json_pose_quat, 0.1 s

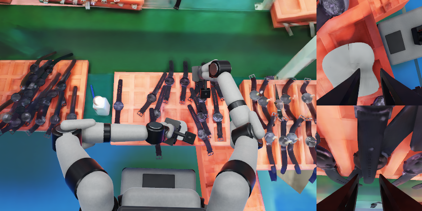R 578 -168 45, 34 3 -94, -12 99 -1, 34. L 285 -51 43, 0 -27 -96, -94 32 -8, 35. Camera 53 15 1171, 31 1 -95, 4 -100 1
{"right": {"position": [0.578, -0.168, 0.045], "rotation": [0.174, -0.059, 0.983, 0.006], "gripper": 0.034}, "left": {"position": [0.285, -0.051, 0.043], "rotation": [0.079, 0.574, -0.808, 0.108], "gripper": 0.035}}

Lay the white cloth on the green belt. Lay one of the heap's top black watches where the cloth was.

{"right": {"position": [0.578, -0.169, 0.044], "rotation": [0.172, -0.054, 0.984, 0.009], "gripper": 0.027}, "left": {"position": [0.284, -0.051, 0.043], "gripper": 0.027}}
